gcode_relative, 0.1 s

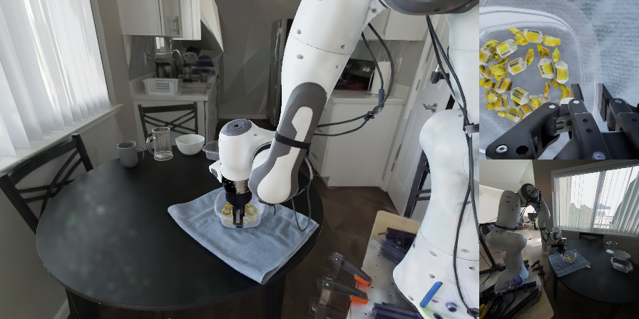R 483 49 59, 12 -25 -96, -51 81 -28, 17. Camera 139 569 548, 51 -76 -41, -83 -56 2

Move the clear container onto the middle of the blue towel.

G91 G1 X0.4 Y-0.1 Z0.1 A-0.1 B-0.1 C-0.3 S0.0
